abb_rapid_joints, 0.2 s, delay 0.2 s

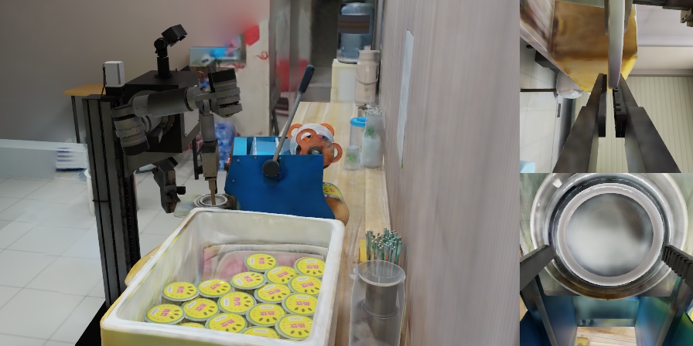R joints 13 79 -6 -121 96 82 -79, 201 -190 203, 6 0 -100, -13 99 0, 92. L joints -33 -100 155 -106 -89 8 54, 70 -169 165, 49 -87 0, -1 0 100, 5. Camera 519 -1777 870, -10 93 -34, 99 10 0
T_ROB_R: MoveAbsJ [12.7,78.9,-5.7,-120.7,95.7,81.8,-78.5], vmax, fine, tool0;
T_ROB_R: g_MoveTo 91.7;
T_ROB_L: MoveAbsJ [-32.8,-99.6,155.2,-105.8,-89.4,8.3,53.7], vmax, fine, tool0;
T_ROB_L: g_MoveTo 5.0;

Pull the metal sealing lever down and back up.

T_ROB_R: MoveAbsJ [19.1,69.2,2.7,-124.0,108.2,83.7,-76.3], vmax, fine, tool0;
T_ROB_R: g_MoveTo 86.2;
T_ROB_L: MoveAbsJ [-32.8,-99.6,155.3,-105.8,-89.3,8.0,53.6], vmax, fine, tool0;
T_ROB_L: g_MoveTo 0.0;
